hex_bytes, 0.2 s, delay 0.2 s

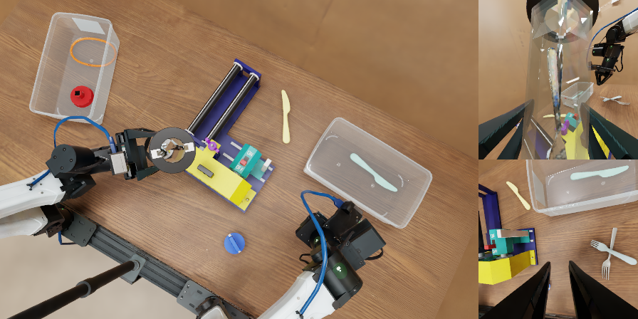R 182 770 -26, 3 93 38, 76 22 -61, 28. L -158 667 130, 98 -18 12, 17 27 -95, 65. Camera 959, 0 99 16, 100 0 0

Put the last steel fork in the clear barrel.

82691888878A77282EB42800800800800800800BD8
